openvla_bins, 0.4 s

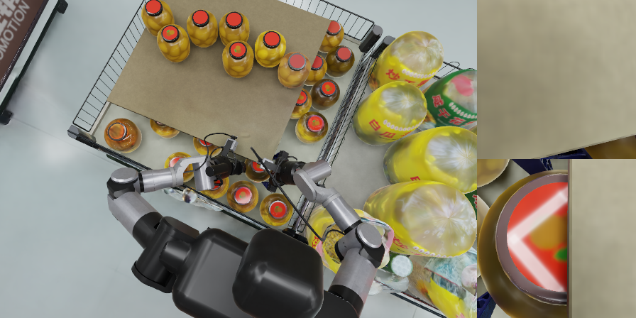R 120 47 1299, -51 -3 86, 34 -92 17, 103. L 20 17 1315, 53 -14 84, 83 27 -48, 0. Camera 1367, 0 -17 -99

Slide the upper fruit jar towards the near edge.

132 130 128 127 131 123 255 132 129 127 131 128 128 0
